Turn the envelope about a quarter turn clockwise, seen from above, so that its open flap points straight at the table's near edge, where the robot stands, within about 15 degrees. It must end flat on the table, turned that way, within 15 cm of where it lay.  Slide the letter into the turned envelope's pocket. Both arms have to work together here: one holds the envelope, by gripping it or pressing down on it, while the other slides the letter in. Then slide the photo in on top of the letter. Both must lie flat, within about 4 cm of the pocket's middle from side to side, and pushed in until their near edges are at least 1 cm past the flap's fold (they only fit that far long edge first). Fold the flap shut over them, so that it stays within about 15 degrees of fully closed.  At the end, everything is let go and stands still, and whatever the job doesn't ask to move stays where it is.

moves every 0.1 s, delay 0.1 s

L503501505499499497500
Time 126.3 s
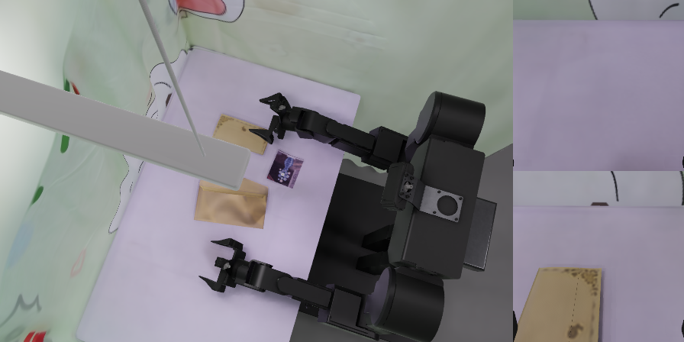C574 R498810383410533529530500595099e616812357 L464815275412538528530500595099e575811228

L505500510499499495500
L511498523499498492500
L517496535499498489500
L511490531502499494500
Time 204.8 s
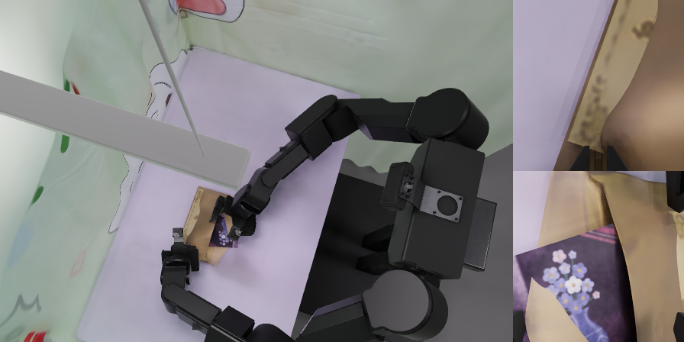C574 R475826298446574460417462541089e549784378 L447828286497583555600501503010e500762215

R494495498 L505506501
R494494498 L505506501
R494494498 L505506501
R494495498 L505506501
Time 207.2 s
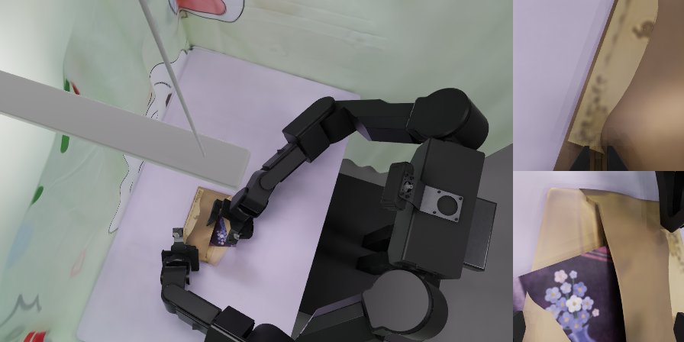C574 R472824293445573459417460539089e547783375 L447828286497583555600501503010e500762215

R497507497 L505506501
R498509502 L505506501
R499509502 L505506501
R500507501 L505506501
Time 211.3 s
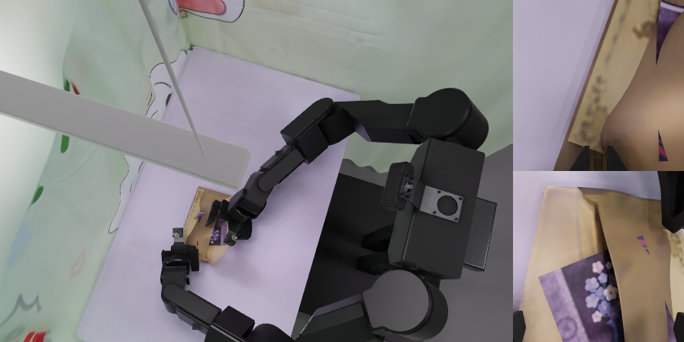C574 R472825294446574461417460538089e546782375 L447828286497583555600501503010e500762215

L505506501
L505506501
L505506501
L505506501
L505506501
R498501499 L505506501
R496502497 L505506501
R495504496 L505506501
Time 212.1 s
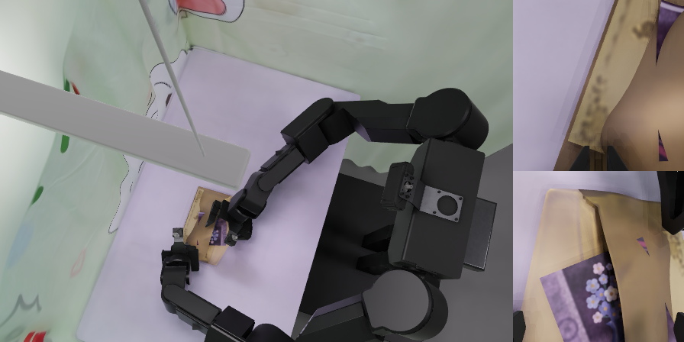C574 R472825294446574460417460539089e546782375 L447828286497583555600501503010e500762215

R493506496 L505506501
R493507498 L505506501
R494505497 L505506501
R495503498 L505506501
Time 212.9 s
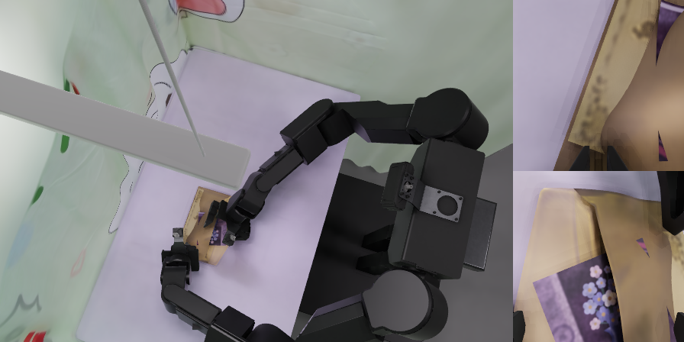C574 R470826294446573459417461539089e545782374 L447828286497583555600501503010e500762215

R484503504 L505506501
R481503507 L505506501
R479504509 L505506501
R479504510502502499500 L505506501
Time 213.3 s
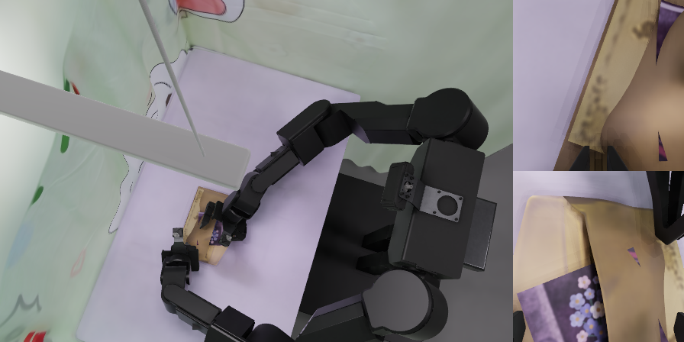C574 R466826294446573457416460538089e543780372 L447828286497583555600501503010e500762215

R480504511502502499500 L505506501
R485505510503502499500 L505506501
R485505510503503499500 L505506501
R486504509502502499500 L505506501
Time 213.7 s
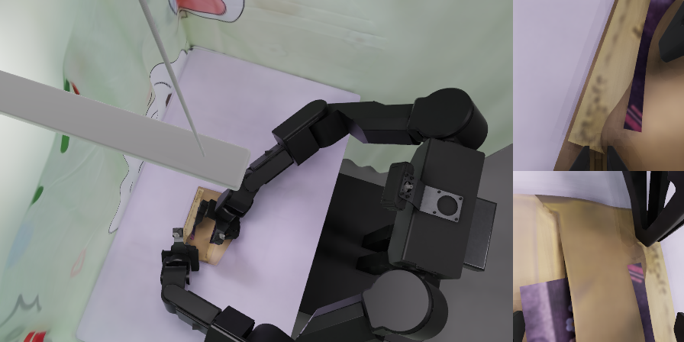C574 R462826295446573458416460538090e540778371 L447828286497583555600501503010e500762215

R487504509 L505506501
R487504510502503499500 L505506501
R487505509502502499500 L505506501
R488504509502502499500 L505506501
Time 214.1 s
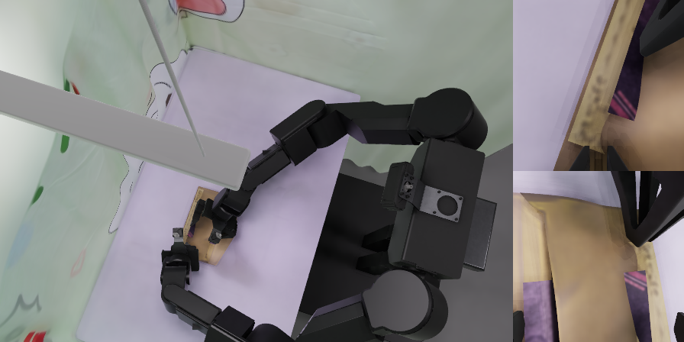C574 R460826295446573457416460537090e539777371 L447828286497583555600501503010e500762215

R488504509502503499500 L505506501
R490504508502503499500 L505506501
R491504508502502499500 L505506501
R492504508502502499500 L505505501
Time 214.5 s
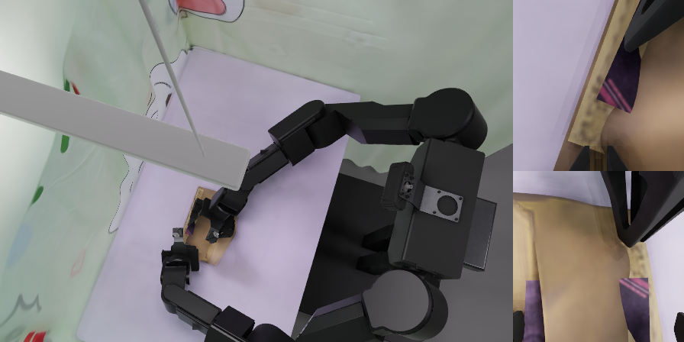C574 R458826296446573458416460538090e538776370 L447828286497583555600501503010e500762215

R493504507502502499500 L505506501
R493504507502502499500 L505506501
R494504507502502499500 L505506501
R494504507502502499500 L505506501
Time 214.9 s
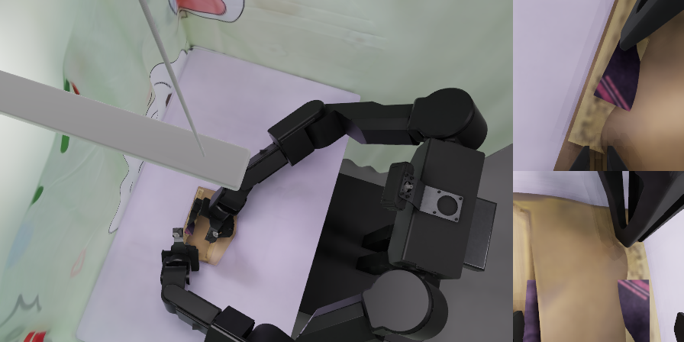C574 R458826296446573458416460538090e538775370 L447828286497583555600501503010e500762215

R495504506 L505506501
R496503505 L505506501
R497504506 L505506501
R498503503 L505506501
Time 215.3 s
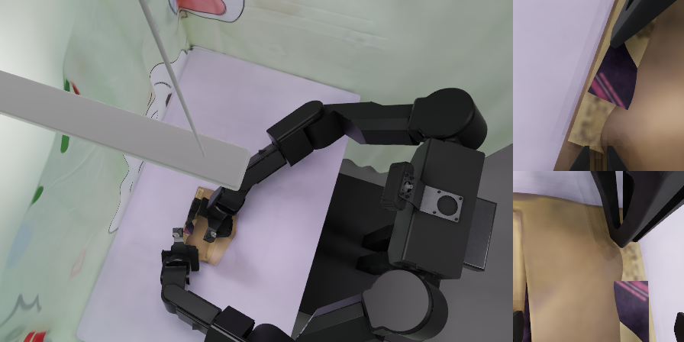C574 R457826296446573458417460538090e537775369 L447828286497583555600501503010e500762215

R499503503 L505506501
R499503504 L505506501
R499503503 L505506501
R499503502 L505506500
R499502503 L505506501
R499502503 L505506501
R499502503 L505506501
R499502502 L505506501
R499502502 L505506501
R499503502 L505506501
R501502502 L505506501
R502501502 L505506501
R505500501 L505506501
R508498502 L505506501
R514496506 L505506501
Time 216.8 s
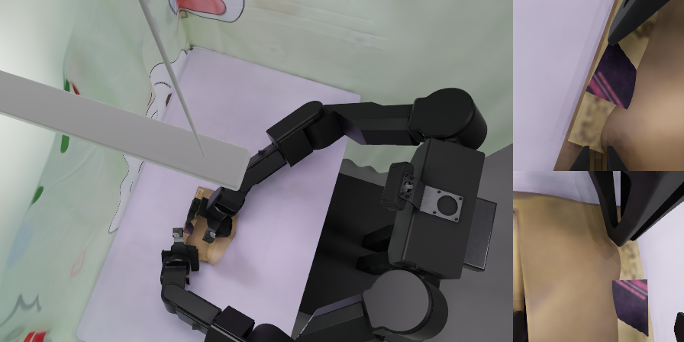C574 R457826297446574461417459539090e538775370 L447828286497583555600501503010e500762215

R519496510 L505506501
R522495510 L505506501
R523494508 L505506501
R521494507 L505506501
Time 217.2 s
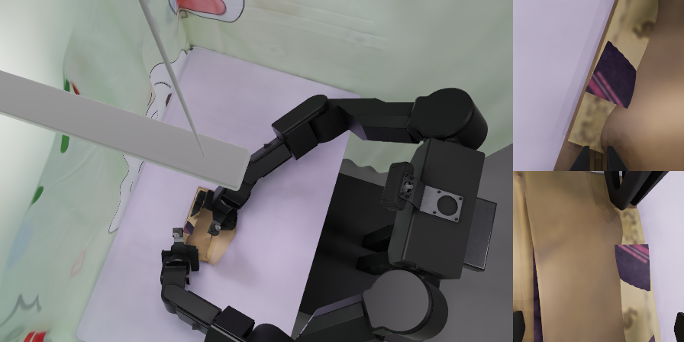C574 R462826304445575463418459540090e542777376 L447828286497583555600501503010e500762215

R518495506498498501500 L505506501
R513497504 L505506501
R510499502498498501500 L505506501
R507500499 L505506501
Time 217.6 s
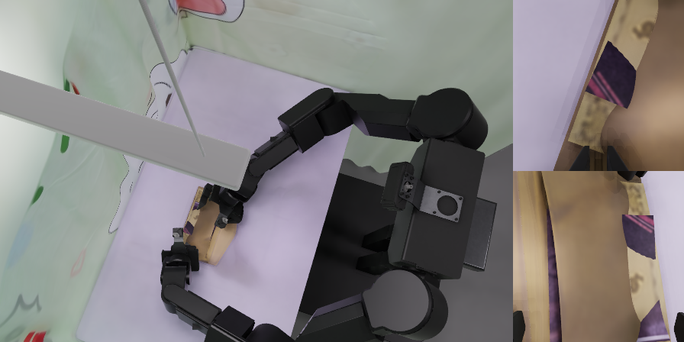C574 R465826308445574462418459540090e545778381 L447828286497583555600501503010e500762215

R506502498 L505506501
R506502497 L505506501
R506503497 L505506501
R504503498 L505506501
R503502499 L505506501
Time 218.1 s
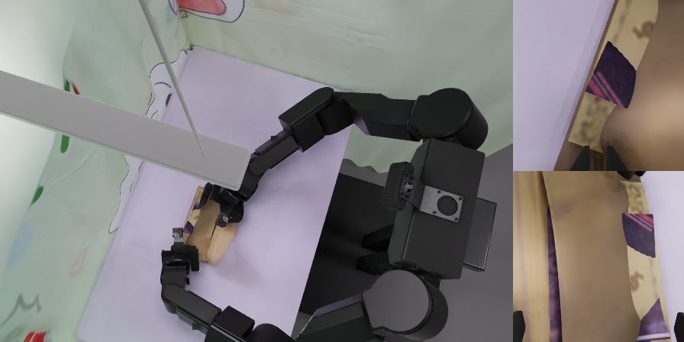C574 R465826308444574461418459540090e545778381 L447828286497583555600501503010e500762215

R499502500 L505506501
R495501501 L505506501
R492501503 L505506501
R492503505 L505506501
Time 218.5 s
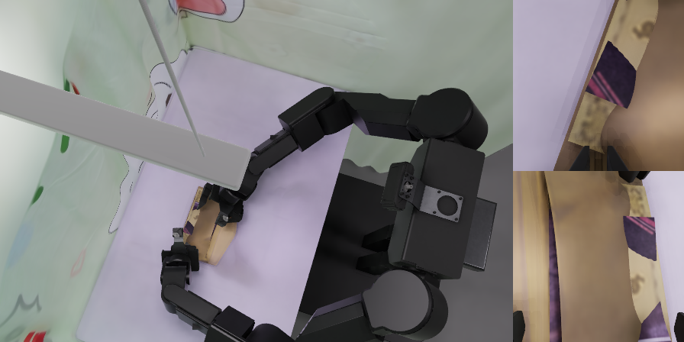C574 R465826307446573459417460538090e545777381 L447828286497583555600501503010e500762215

R493503506 L505506501
R491503507 L505506501
R491503507 L505506501
R493503505 L505506501
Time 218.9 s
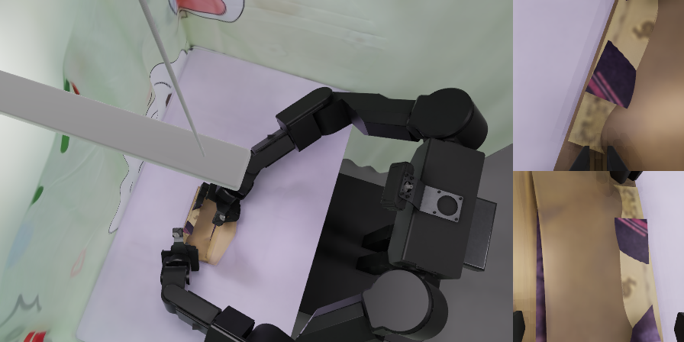C574 R462826308446573459417460538090e543776380 L446828286497583555600502503010e500762215

R494503505 L505506501
R495502504 L505506501
R497502504 L505506501
R498502503 L505506501
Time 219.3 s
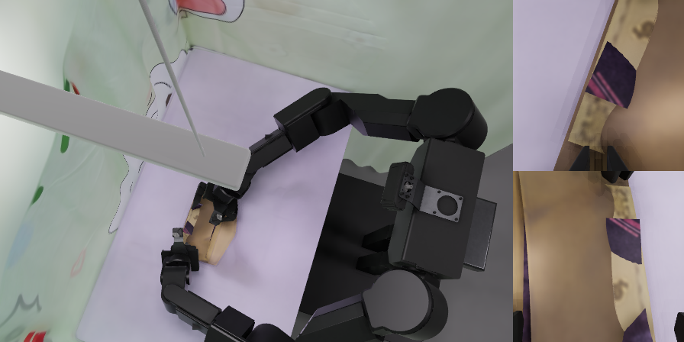C574 R461826308446573459417460539090e542776379 L446828286497583555600502503010e500762215

R499502502 L505506501
R499502502 L505506501
R499502502 L505506501
R499502502 L505506501
R499502502 L505506501
R500502502 L505506501
R500502502 L505506501
R500502502 L505506501
R500502502 L505506501
R500502502 L505506501
R500502502 L505506501
R502502501 L505506501
R504501500 L505506501
R509499500 L505506501
R513496498499500499500 L505506501
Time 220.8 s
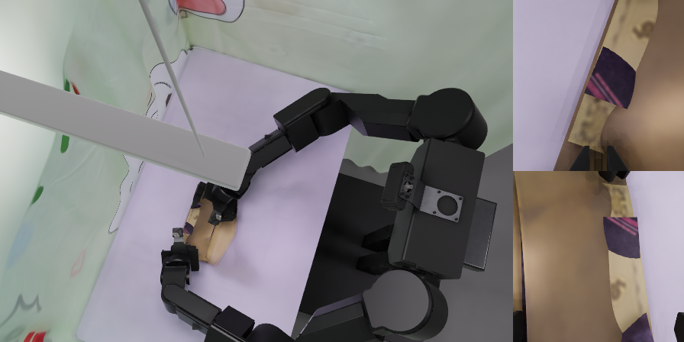C574 R460826309445574461417459539090e543776380 L446828286497583555600502503010e500762215

R518490497494498497500 L505506501
R520484495489496494500 L505506501
R517474496487498495500 L505506501
R514468498486501496500 L505506501
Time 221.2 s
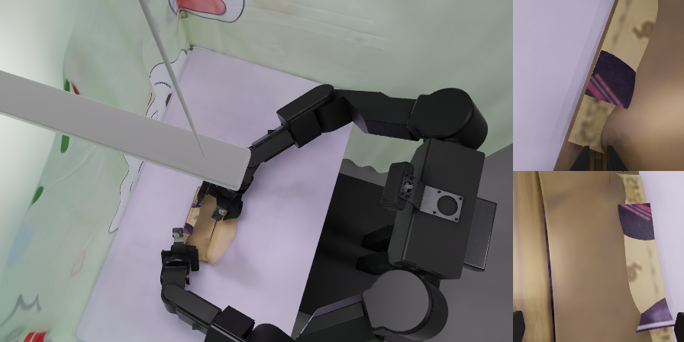C574 R465824311451575455415471544090e547777384 L446828286497583555600502503010e500762215

R518474500488506498500 L505505501
R521483503490511499500 L505503501
R526486500490512500500 L505501501
R525483500491513501500 L505498501
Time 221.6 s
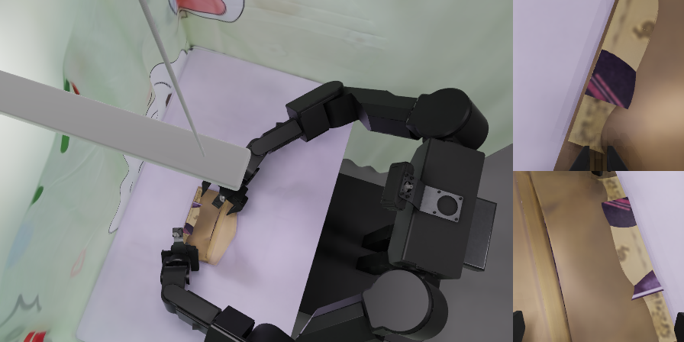C574 R471819315447572455423482561090e555782388 L446828286497584555600501504010e500762215

R523479501490513502500 L505493501
R522479502490513502500 L504489501
R523481503491514501500 L504484500501502500506
R522481503492514502500 L503478503502503501506
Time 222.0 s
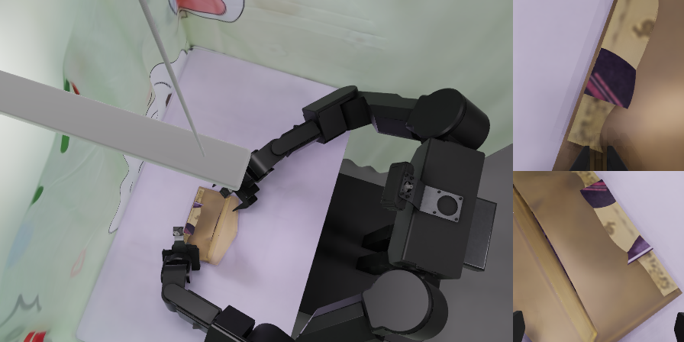C574 R477816320439569462440491580090e567790388 L449828287500585553600498503011e500762215

R522480503492514503500 L504477505500507502526
R522480504491514502500e531521489 L505479505498510502524
R520480509493514504500e532519489 L506481509498512503539
R518480512493515505500 L505479513498513504527
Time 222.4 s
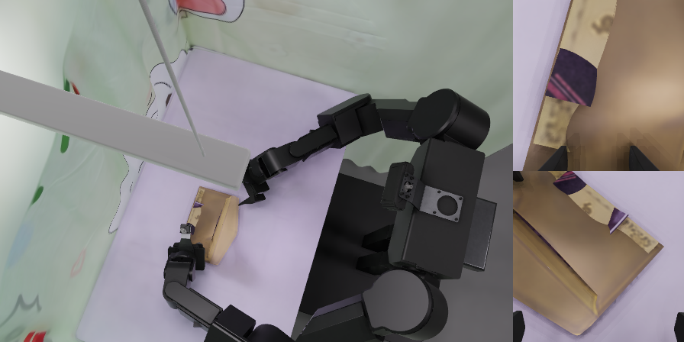C574 R483814327431567473462497592090e578797385 L454827286507587548600496492048e500761215

R516479515495514507500 L506480513497514503539
R514479521497515510500 L508482516498515503527
R514481523497515510507 L504484515499512503528
R514483521497513508507 L501485510500508502515
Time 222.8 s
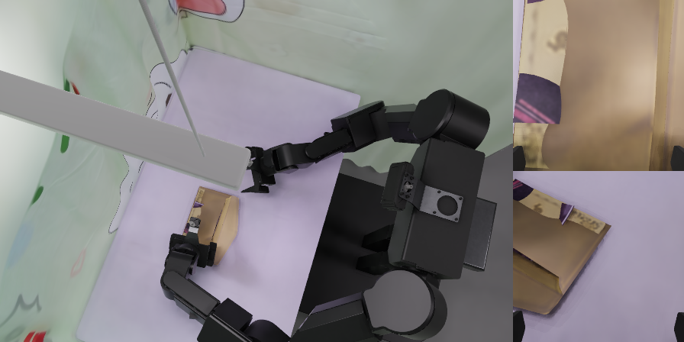C574 R488811337421561489485499599092e588802383 L459825289515590540597496474092e497759218

R511485514498508507500 L498486507500504502508
R508484512499507507500 L495486506501502503500
R508485513499507506500 L495486506503501502500
R508486511498506506500 L495486506503501502500
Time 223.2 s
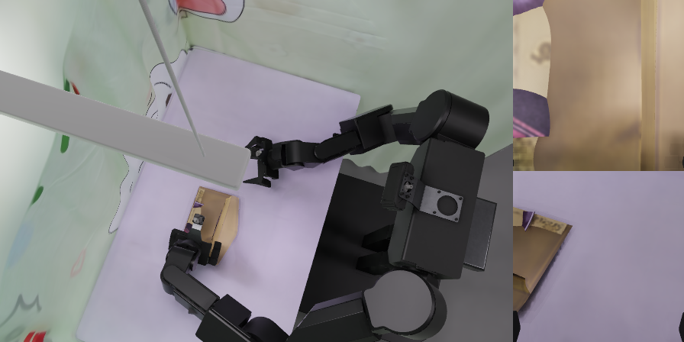C574 R490810344418557499499499600096e594804381 L459825290516591538596495471099e496758220

R507486508499505505500 L494486505502501502500
R506487506499504505500 L495486505502501502500
R504486502499502505500 L496489505502501502500
R505487502499502504500 L499494503
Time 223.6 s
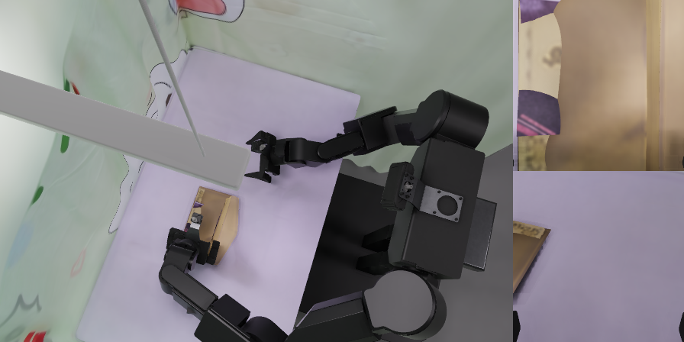C574 R492810348416555505505499600096e596804380 L458823291515591539596497471099e496757220

R505487502499502504500 L500497500e498493498
R505486503499503505500 L499498500e497492498
R505487503499503505500
R504487500498501504500 L499500498
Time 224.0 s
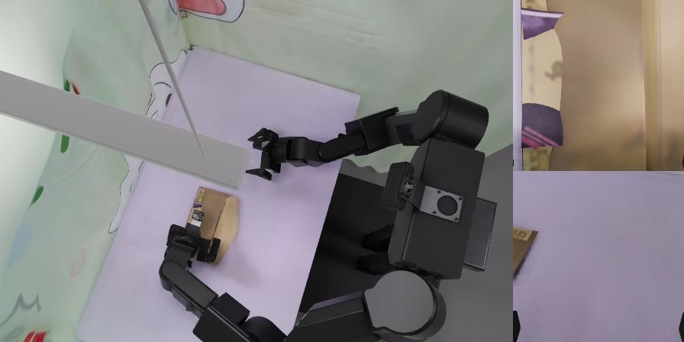C574 R493809350416553509510499599096e598805380 L458822292515591539595498469099e495756221

R503487498499499503500 L499500498
R502487496499499504500 L499500498
R501487496499499504500 L499501498
R502488495499499503500
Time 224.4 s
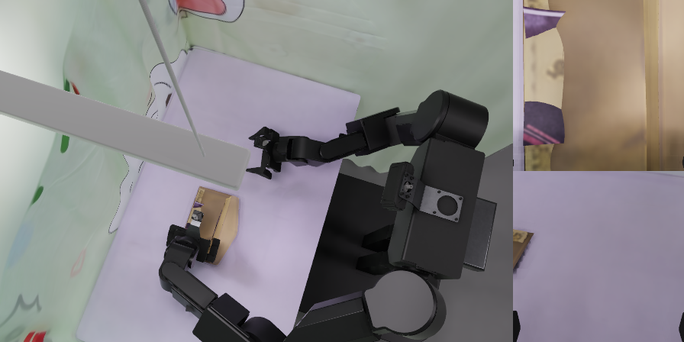C574 R493809351415553510511499599096e598805380 L458822292515591540595498469099e495755220

R502488496499499503500
R502491497
R501496499
R501498499
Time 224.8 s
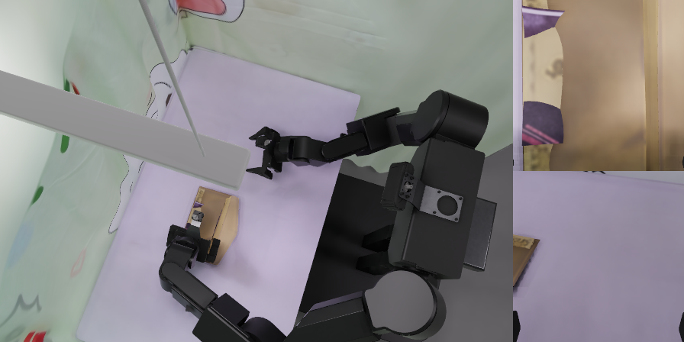C574 R493807350414551509510500599096e598805380 L458822292515591539595498469099e495755220

hold
hold
hold
hold
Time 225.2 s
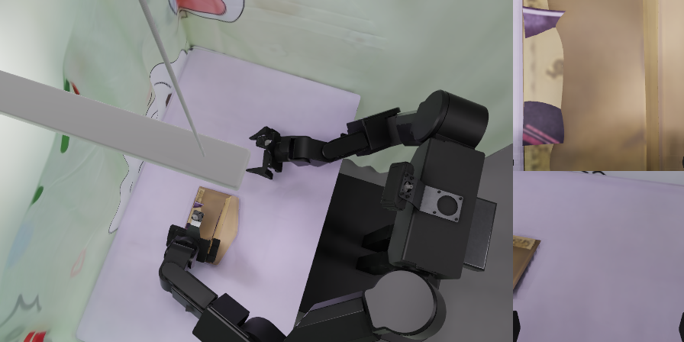C574 R493806350414551509510500599096e599805380 L458822292514591540595498470099e495755220

hold
L502505503500499500500
L504510507
L507514508
L507516508
L506517508
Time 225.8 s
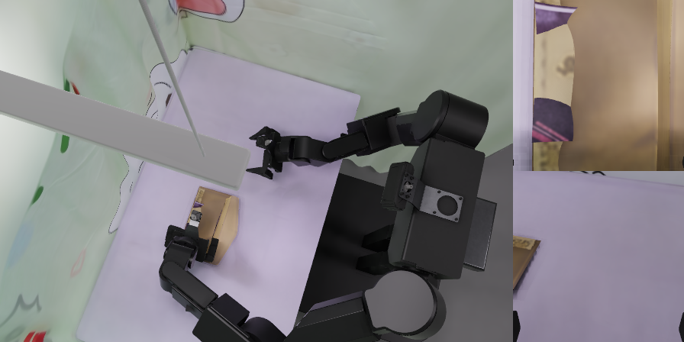C574 R493806350414551509510500599096e599805380 L457823292512591540596500471099e495756221

L505517508
L501513505
L500511503
L498508504
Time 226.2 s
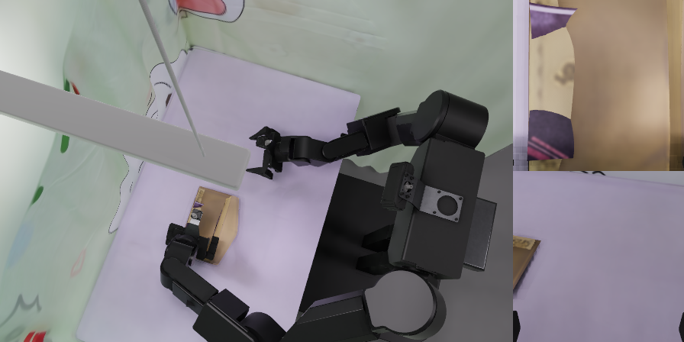C574 R493806350414551509510500599096e599805380 L456827294513591540596499471099e494757224

L498506506
L498504506
L497502505
L499503504
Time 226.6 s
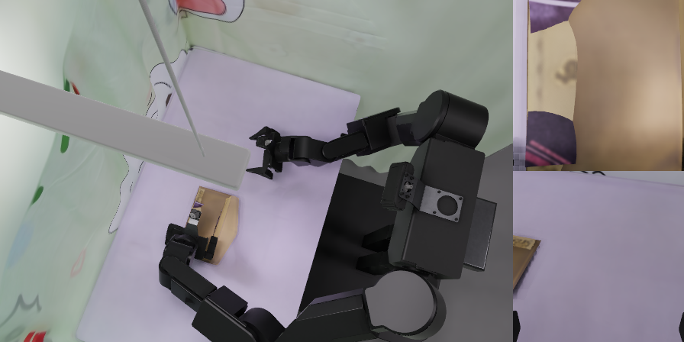C574 R493806350414551509510500599096e599805380 L455828294514591540596498471099e494757226

L501506504
L503508504
L503509505
L504510504
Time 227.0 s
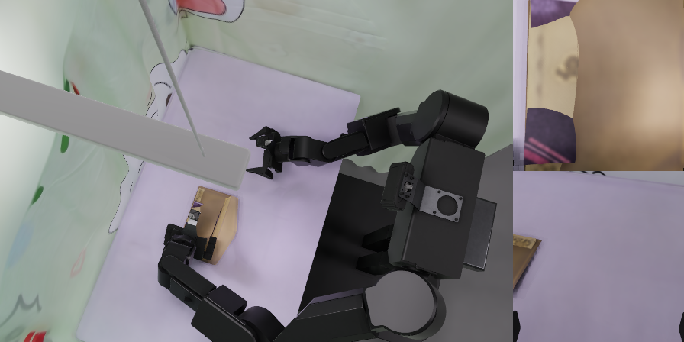C574 R493806350414551509510500599096e599805380 L455830294513591540596499471099e494757227

L504510504
L504508504
L504506504
L504505504
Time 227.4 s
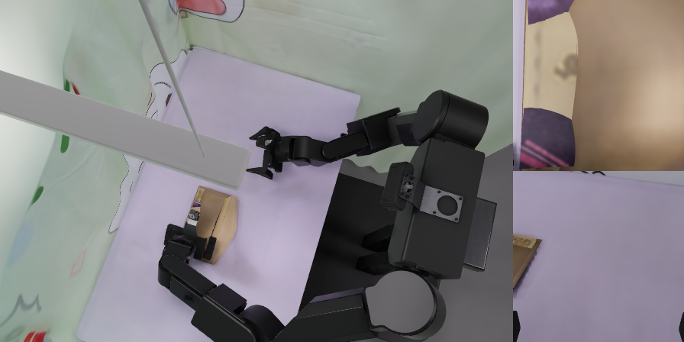C574 R493806350414551509510500599096e599805380 L455831294513591540596499471099e494757228

L504505504
L504505504
L504505504
L503503503
L502502501
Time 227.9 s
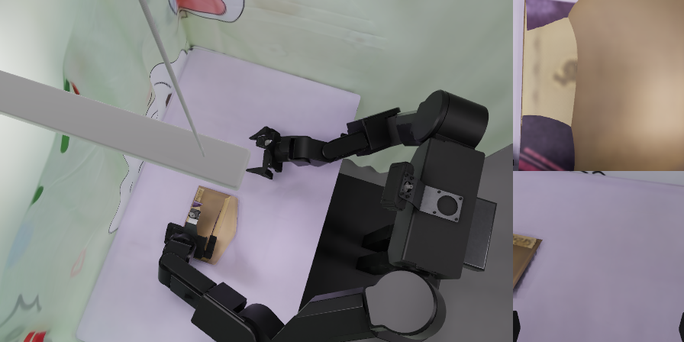C574 R493806350414551509510500599096e599805380 L455831295514591540596499470099e493757228

L501502499
L501502500
L501502499
L502501501
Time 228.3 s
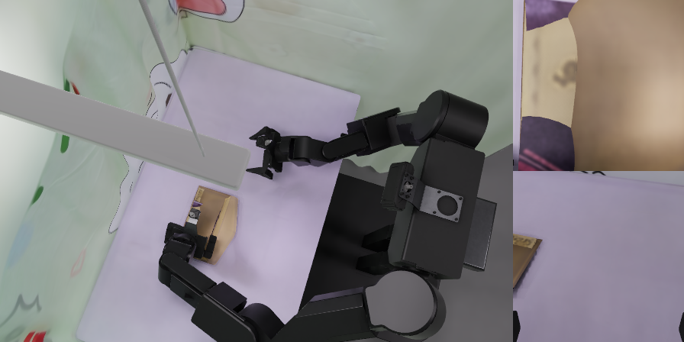C574 R493806350414551509510500599096e599805380 L455831295514591540596499471099e493757228

L502501501
L502501501
L502501501
hold
L502501500
L502501501500500500487
L501501500500499500487
L501502499500499500492
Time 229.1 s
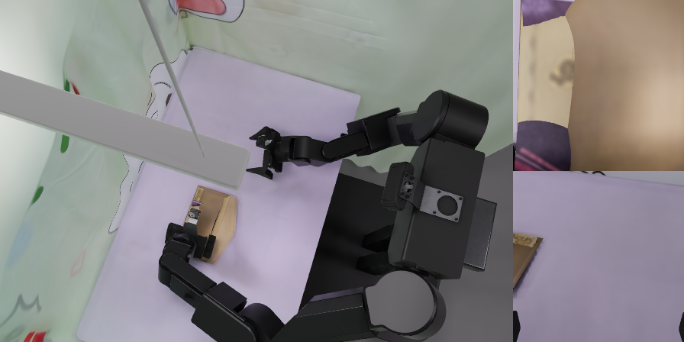C574 R493806350414551509510500599096e599805380 L455831295513591540596498471094e494757228

L501502499500500500493
L502502499500500500493
L501502499
L502501500
L502501499
L501502499
L501502499
L501501499
L502501499
hold
L501502499
L501502498
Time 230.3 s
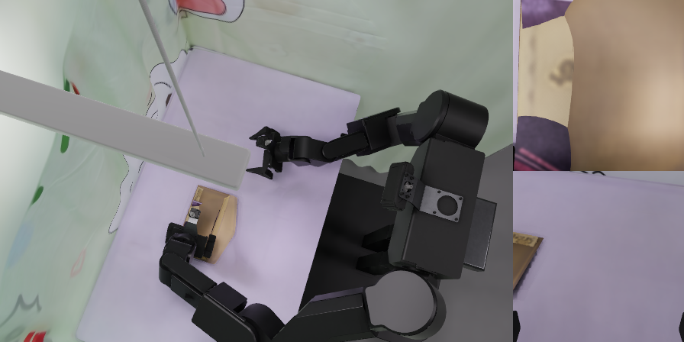C574 R493806350414551509510500599096e599805380 L455831295513591540596499471094e494758226

L501501499
L501502498
L501502499
L502498499502500504490
L504495500503500509490
L508492501504501513490
L508491500505502515490
L510492500504503514490
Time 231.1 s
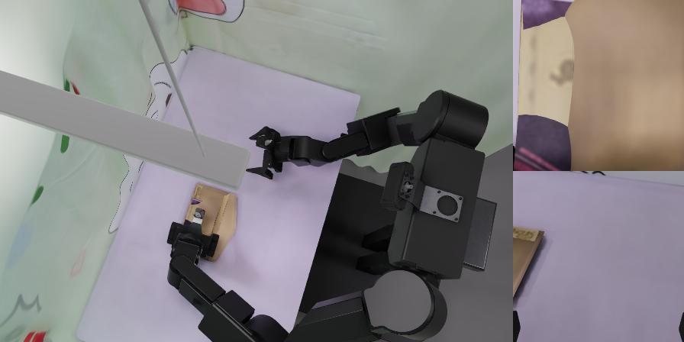C574 R493806350414551509510500599096e599805380 L455829296497589546595517474094e498760219

L511493500503502512490
L510496500501502507490
L509499500500503502490
L503503500498502494490
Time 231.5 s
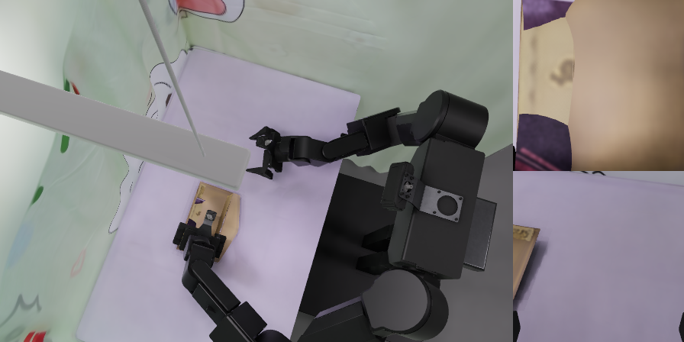C574 R493806350414551509510500599096e599805380 L458827297488587549592528473094e501762214

L501507500495501487490
L492508499493498486490
L490509501493498486490
L489506499495498489490
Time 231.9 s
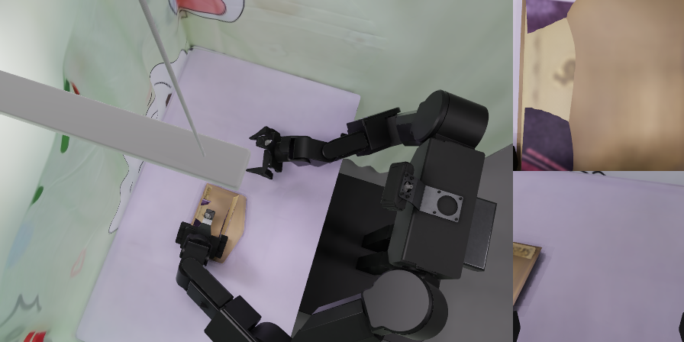C574 R493806350414551509510500599096e599805380 L462830296508590543595506470094e498762219

L488504498496498493490
L489502498497498497514
L490500498498498500507
L492500497498498500506
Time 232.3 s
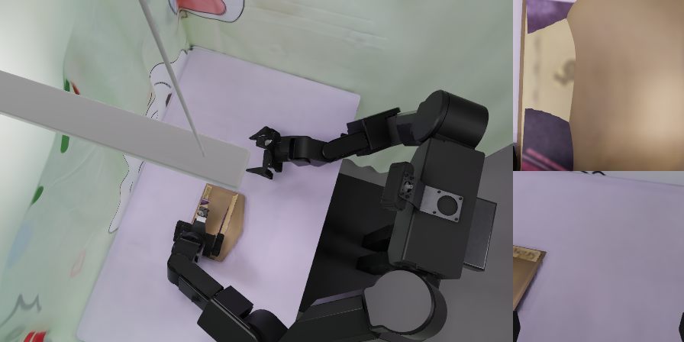C574 R493806350414551509510500599096e599805380 L461831297515590541595498469097e496760225

L492500497
L491500497
L492500497
L491498497
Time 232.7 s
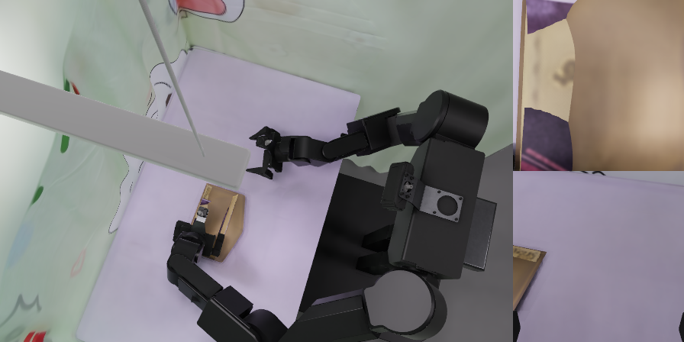C574 R493806350414551509510500599096e599805380 L461831297515590542595498470098e496760225

L491497497
L490494497
L489490497
L490483498499499503500
L491479498500499503500
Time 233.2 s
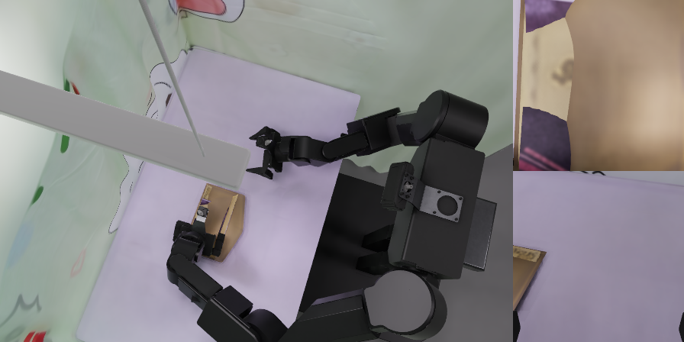C574 R493806350414551509510500599096e599805380 L461830297516590540596496471099e497760222

L500473505502498508500
L504470507503495514500
L518470510505497516500
L524471513506497516500
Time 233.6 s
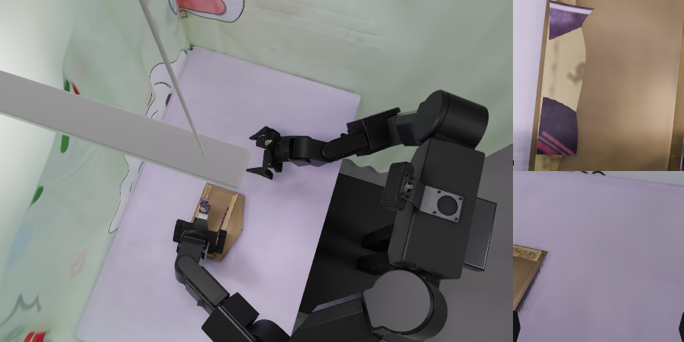C574 R493806350414551509510500599096e599805380 L463825298499591541598510480099e500762216

L527471510507500516500
L528473503506502517500
L528480495505502516500
L528483495505502514500
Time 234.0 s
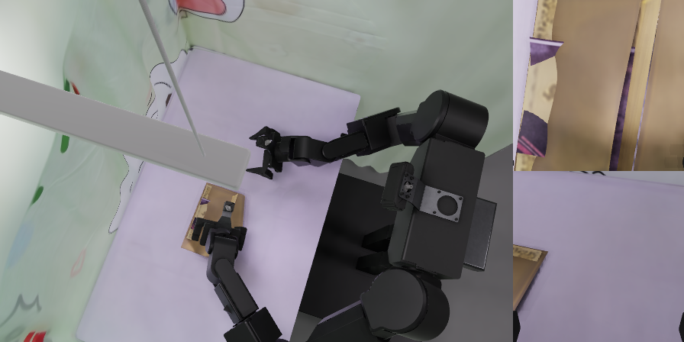C574 R493806350414551509510500599096e599805380 L475820298480587545594531483099e508767205

L517484498503502509500e515506485
L510489500503502507500e510505491
L501493500503500508500
L503501499502501504500
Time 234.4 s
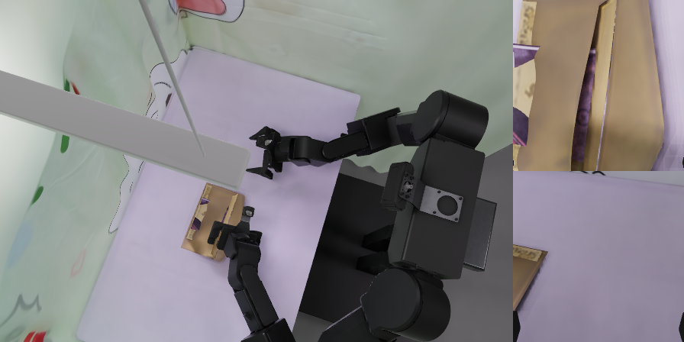C574 R493806350414551509510500599096e599805380 L482820297473583548590540482099e514770200

L497504498
L491503499
L490503499
L489504499
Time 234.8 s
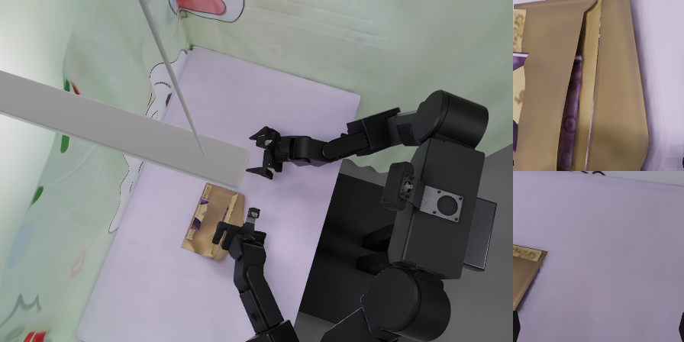C574 R493806350414551509510500599096e599805380 L483822297472582550589541482099e516772199

L489506498
L489505498
L491505499
L491505500
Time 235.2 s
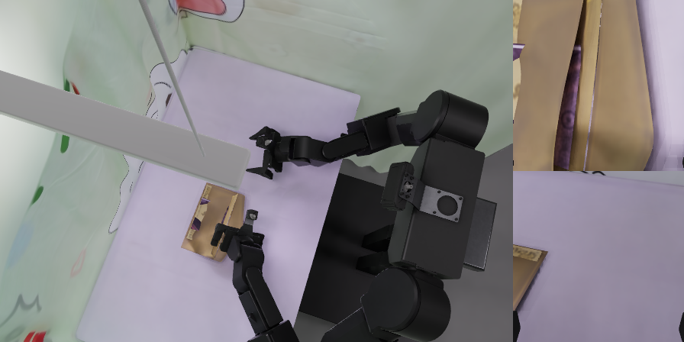C574 R493806350414551509510500599096e599805380 L482824296471582549589541482099e516772199

L492502501
L493500502
L493498502
L493498502
